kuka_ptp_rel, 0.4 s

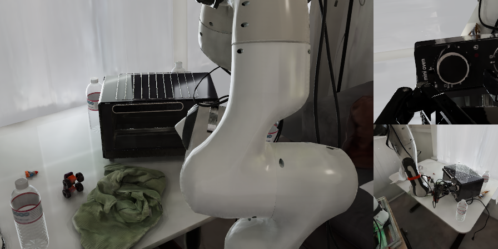R joints -21 23 9 -145 -165 108 89, 577 -180 154, 88 -46 -15, -10 15 -98, 65. Camera -418 307 767, 80 -34 -49, -39 -92 0

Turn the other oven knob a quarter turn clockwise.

PTP_REL {A1 6.56, A2 1.16, A3 -5.88, A4 -0.82, A5 0.08, A6 -0.08, A7 -13.25}
GRIP(64.3)
